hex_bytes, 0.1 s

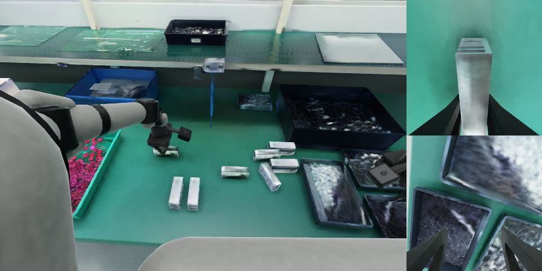R 483 475 269, 0 100 -1, -25 1 97, 55. L -153 579 493, -1 100 0, -8 0 -100, 23. Base. Camera 614, 0 72 70, 100 0 0

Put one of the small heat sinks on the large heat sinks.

8008008008008008005F68007ED74680A7FF800E27800800800
